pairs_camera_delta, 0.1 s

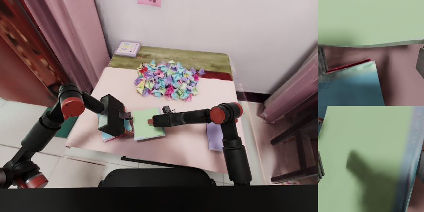R -7 63 655, -59 13 80, 80 -5 60, 70. L -127 87 671, 47 45 76, 15 81 -57, 70. Base. Head 0 56. Camera 673, 0 -57 -82

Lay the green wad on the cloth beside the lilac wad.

R: position x=+48 y=+9 z=-4 rotation rx=+0.3 ry=+4.7 rz=+3.2 | L: position x=+49 y=+3 z=+0 rotation rx=-0.1 ry=+1.9 rz=+3.1 | base forward=+0 left=+0 turn_left=+0.0
